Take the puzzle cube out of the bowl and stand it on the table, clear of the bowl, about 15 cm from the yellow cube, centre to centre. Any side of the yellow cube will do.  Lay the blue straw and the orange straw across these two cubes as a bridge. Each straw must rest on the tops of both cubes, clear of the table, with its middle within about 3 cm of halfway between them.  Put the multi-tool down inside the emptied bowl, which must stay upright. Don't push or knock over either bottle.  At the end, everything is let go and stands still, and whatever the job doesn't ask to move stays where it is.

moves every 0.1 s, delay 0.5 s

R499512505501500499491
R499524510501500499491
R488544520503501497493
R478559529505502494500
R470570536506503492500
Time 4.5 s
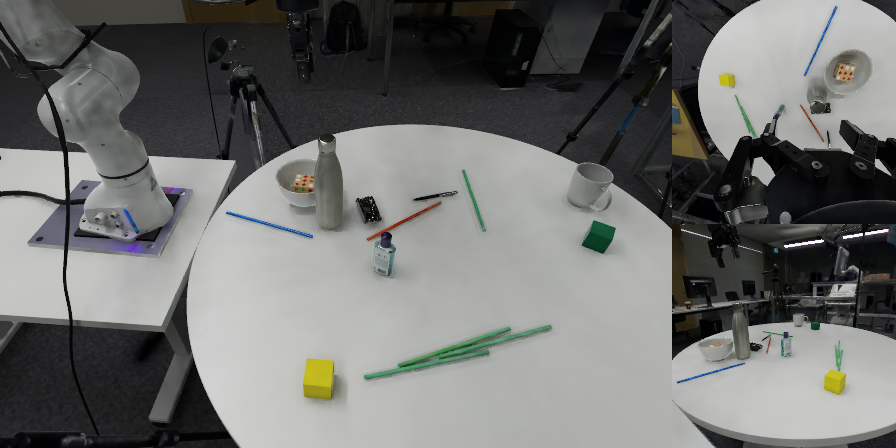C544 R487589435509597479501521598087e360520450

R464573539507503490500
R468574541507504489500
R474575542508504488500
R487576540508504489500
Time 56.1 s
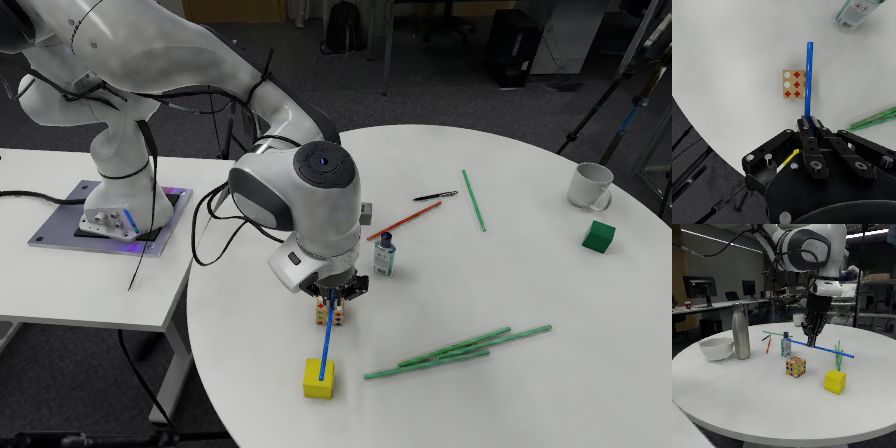C544 R497656358501599516599501487006e403537400

R502500500
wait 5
R502509497
R504517495501501499494
R502525495
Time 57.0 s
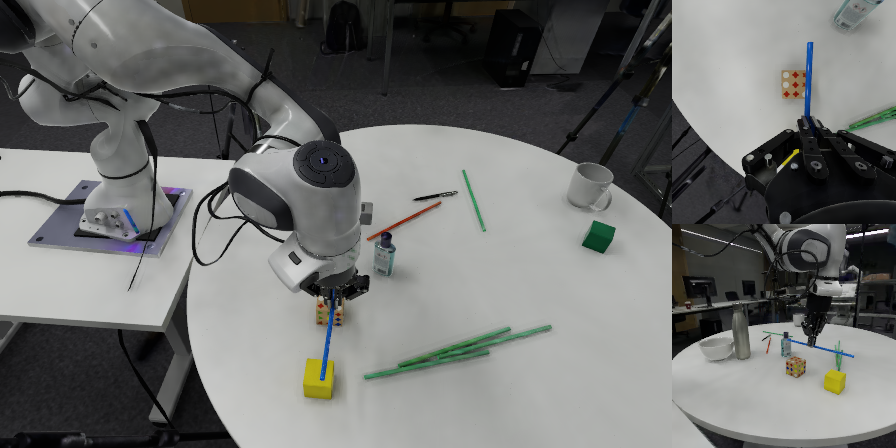C544 R498656358501599516599501488006e403537400

R500532494502501500494
R497531494
R496528495
R497522495
R497518495497499501494
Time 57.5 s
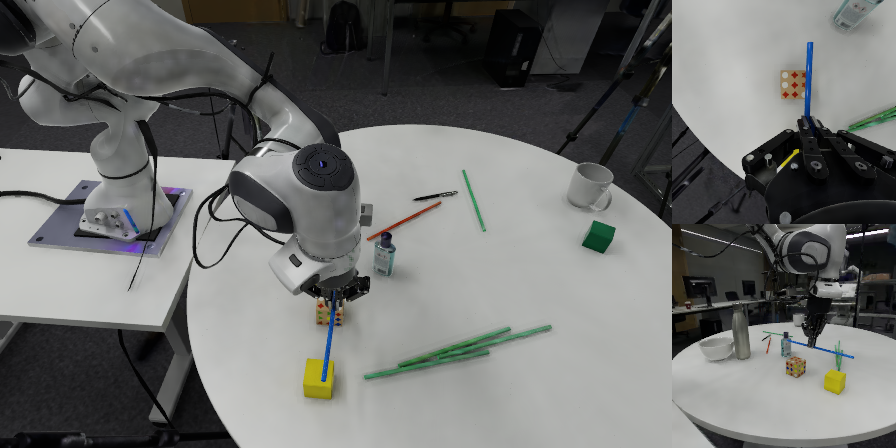C544 R499659358503599517599499487006e404538399

R497514494497499502494
R497511494496499502494
R498510494496499502494
R498509494496499502494
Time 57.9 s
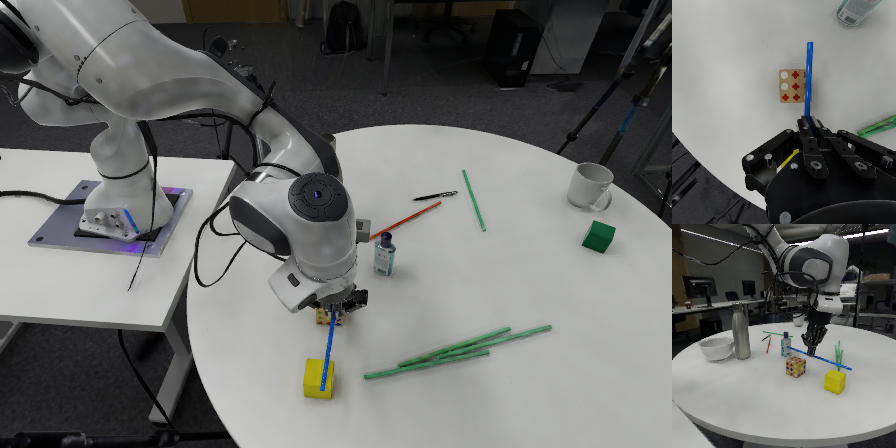C544 R498666358504598520599499486006e404541395

R498508494497499503494
R498506494497500503494e503504497
R498505494497500503494
R499505494497500502494
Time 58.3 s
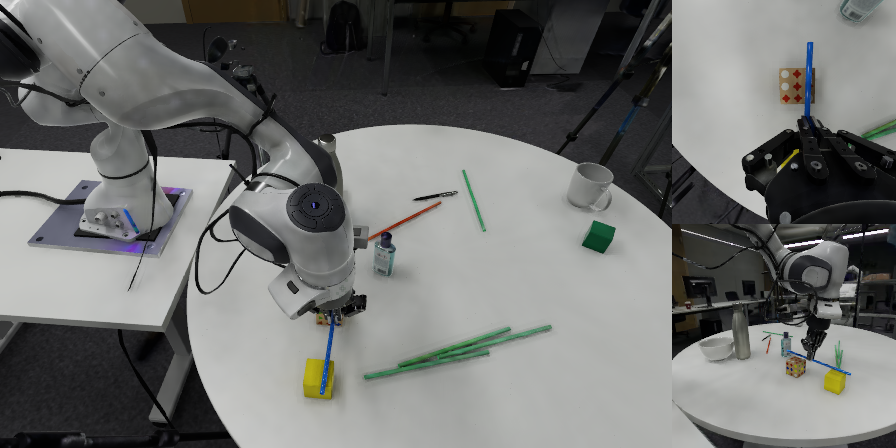C544 R498669358505598520599498486006e405543394

R499504494497500502494
R500503495498501502494
R501502496
R502501497
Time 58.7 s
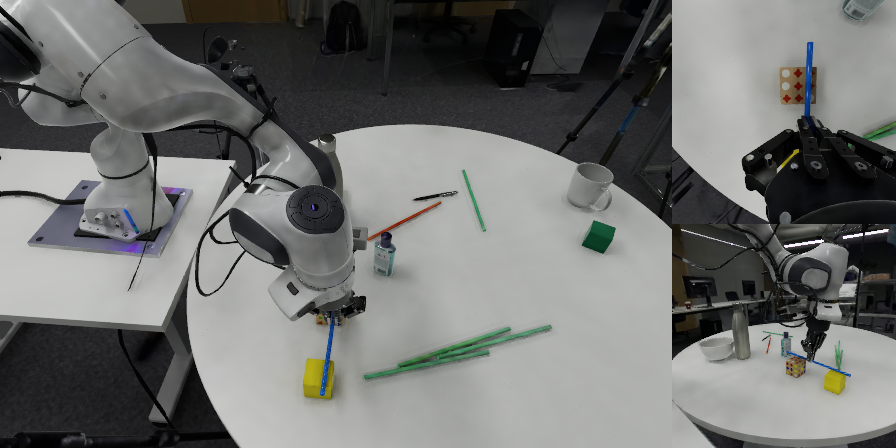C544 R498670358504598520599498487006e405543393

R502500498
R502500499
hold
hold
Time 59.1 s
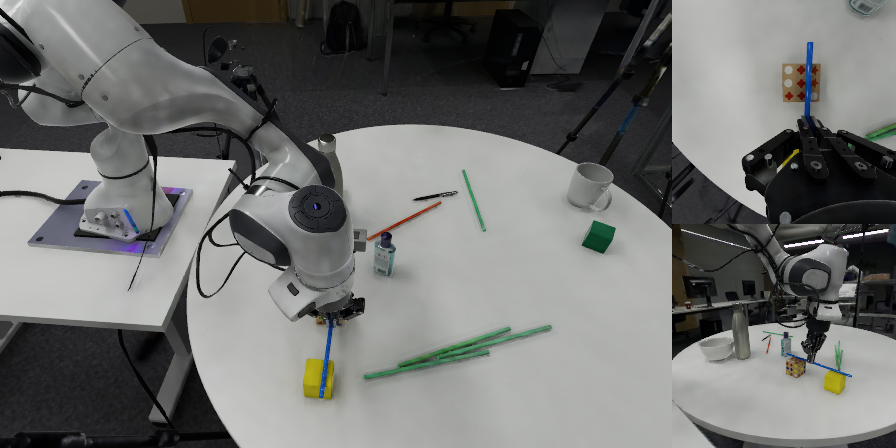C544 R497671357503598518599500487006e405544393

hold
hold
R498500500
R498499500
